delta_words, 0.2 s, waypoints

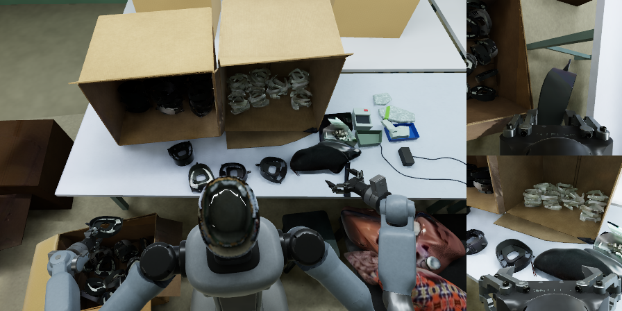R 394 1043 540, -38 57 73, 88 -3 48, 103. L -623 1253 369, -3 79 62, -5 -62 79, 40. Camera 1303, -2 85 52, 100 2 0

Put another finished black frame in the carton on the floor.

L left 6 up 2 near 8 tipnear 1 close 40
